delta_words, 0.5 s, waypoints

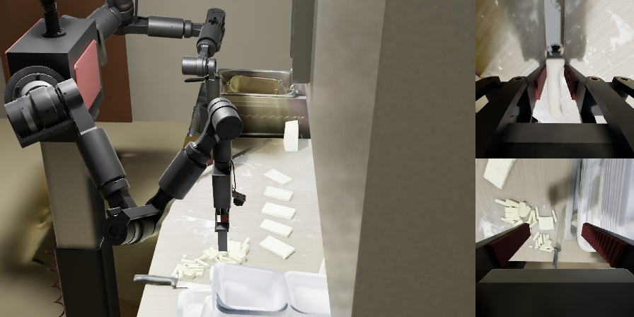R -34 968 1346, 1 100 2, -4 2 -100, 86. L -80 1094 1951, 0 100 0, 74 0 -67, 31. Camera 1111, 0 48 88, 100 0 0

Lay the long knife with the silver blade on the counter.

R right 0 tipaway 0 L right 1 up 18 tipaway 0 close 31
